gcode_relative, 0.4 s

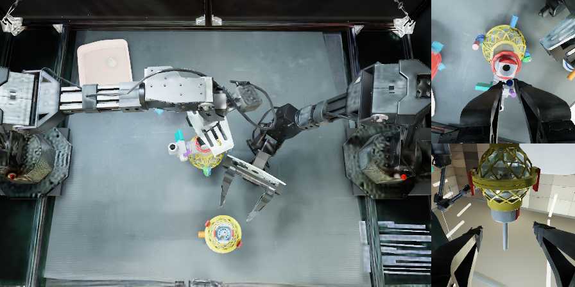R -142 -66 138, -89 46 0, -46 -89 -1, 59. L 20 5 187, -2 0 -100, -89 -46 2, 7. Camera -207 -15 934, 27 -1 -96, 0 -100 1

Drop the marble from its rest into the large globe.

T1 G91 G1 X-0.2 Y-0.3 Z-0.3 A0.0 B0.0 C0.0 S59.3
T2 G91 G1 X0.9 Y0.3 Z-9.9 A0.0 B0.0 C0.0 S4.8
